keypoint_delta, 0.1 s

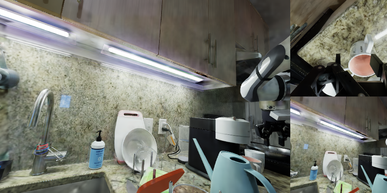R 608 89 569, 20 95 22, -97 15 21, 54. Camera 292, -1 -14 99, 100 -9 0

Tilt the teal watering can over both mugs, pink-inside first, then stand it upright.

R486495461485508505474498497
